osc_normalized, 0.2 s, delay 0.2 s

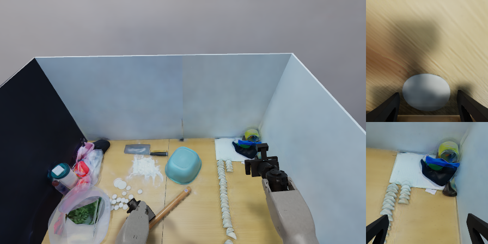R 594 -276 288, 78 -7 -62, 3 -99 14, 89. L 414 260 12, 7 6 -100, 67 -74 0, 63. Base. Camera 157 61 1015, 68 0 -73, 0 -100 0

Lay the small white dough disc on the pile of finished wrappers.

[0.000, 0.000, 0.000, 0.000, 0.000, 0.000, -0.99, 0.002, -0.005, -0.001, -0.010, 0.000, -0.005, -0.09, 0.000, 0.000, 0.000]
